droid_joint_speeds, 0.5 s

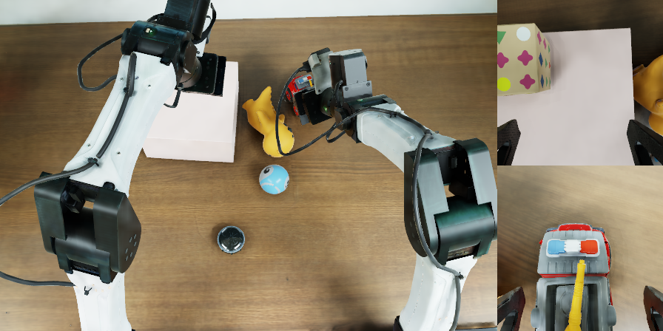R joints 11 120 76 -7 -6 -9, 514 -133 55, 61 22 -76, 34 -94 0, 82. L joints -18 120 115 -62 -3 -8, 481 110 183, 40 -7 -92, -15 -99 1, 80. Camera 21 36 895, 37 -3 -93, -4 -100 1

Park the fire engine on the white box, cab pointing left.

[0.00, 0.00, 0.00, 0.00, 0.00, 0.00, 0.12, -0.20, -0.19, -0.33, 0.07, -0.05, -0.18, 0.09]
